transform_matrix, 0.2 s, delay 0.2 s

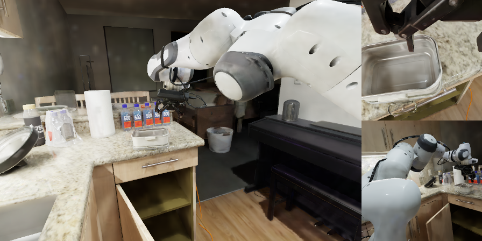R 812 91 135, 22 5 -97, -43 -89 -15, 88. Camera 9 418 356, 87 -42 -25, -44 -90 -3
matrix: 0.874 -0.432 0.223 0.812 -0.453 -0.890 0.054 0.091 0.175 -0.149 -0.973 0.135; gripper: 0.088

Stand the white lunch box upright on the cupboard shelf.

matrix: 0.874 -0.423 0.237 0.830 -0.453 -0.887 0.090 0.100 0.172 -0.186 -0.967 0.134
